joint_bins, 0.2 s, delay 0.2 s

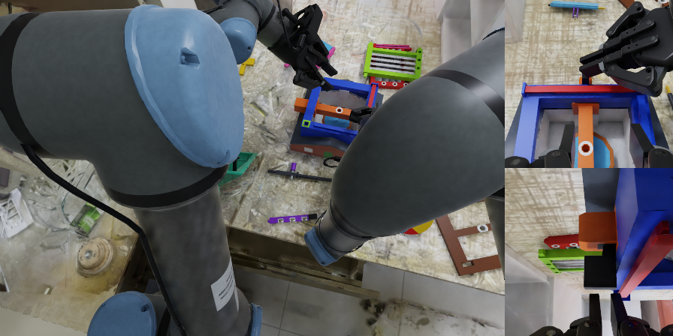R joints -47 -135 -131 40 50 -147, 602 -105 142, 83 -9 -55, 11 99 0, 9. L joints -82 -119 -100 -64 46 107, 607 27 230, -6 -71 -71, -100 8 0, 40. Camera 91 7 885, 36 21 -91, 23 -96 -13

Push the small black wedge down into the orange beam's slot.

124 134 129 116 137 127 0 128 128 128 128 128 128 116
